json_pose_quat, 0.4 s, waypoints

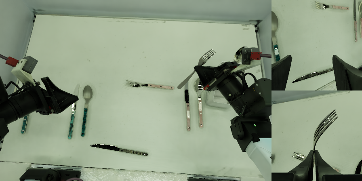R 399 -196 223, 86 47 -19, 32 -80 -50, 2. L 276 222 221, 62 -51 -60, -10 -81 58, 63. Camera 157 -4 749, 28 2 -96, 6 -100 -1
{"right": {"position": [0.399, -0.196, 0.223], "rotation": [0.315, -0.772, 0.016, -0.551], "gripper": 0.002}, "left": {"position": [0.276, 0.222, 0.221], "rotation": [0.305, 0.892, 0.057, 0.328], "gripper": 0.063}}

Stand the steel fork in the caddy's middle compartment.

{"right": {"position": [0.395, -0.240, 0.216], "rotation": [0.186, -0.783, 0.001, -0.593], "gripper": 0.000}, "left": {"position": [0.261, 0.274, 0.238], "rotation": [0.181, 0.915, 0.041, 0.358], "gripper": 0.071}}
